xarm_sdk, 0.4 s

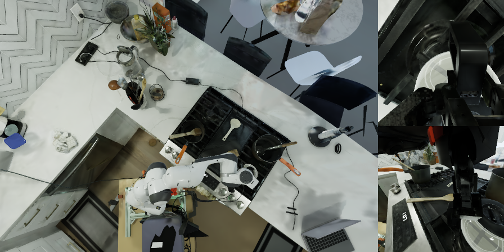R 130 -646 122, 3 -18 -98, 100 -3 4, 28. Camera 155 -284 1491, 24 -2 -97, -7 -100 0
arm.set_servo_cartesian([130.3, -645.8, 122.4, 177.7, 10.6, 88.0])
arm.set_gripper_position(280)

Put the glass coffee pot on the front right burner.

arm.set_servo_cartesian([129.1, -640.4, 123.4, 177.3, 10.2, 88.0])
arm.set_gripper_position(1)
